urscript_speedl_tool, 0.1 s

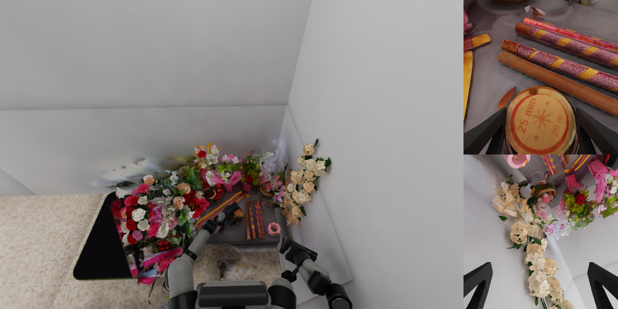R 254 855 278, -1 64 77, -87 -39 31, 89. L 38 1178 565, 72 56 41, 48 2 -88, 60. Camera 1228, 0 74 67, 100 0 0

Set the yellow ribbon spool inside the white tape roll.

speedl(in_tool([0.000, 0.000, 0.000, 0.00, 0.00, 0.00]), a=5) # right
rq_move(2) # right
speedl(in_tool([0.000, 0.000, 0.000, 0.00, 0.00, 0.00]), a=5) # left
rq_move(117) # left
